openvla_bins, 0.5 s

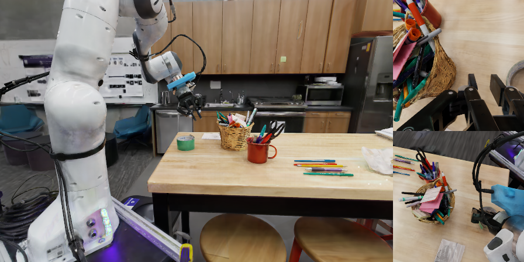R 4 -62 922, 47 83 -30, -88 47 -8, 25. Camera 323, -1 -96 -26

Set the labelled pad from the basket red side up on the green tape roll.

172 95 125 176 165 103 72
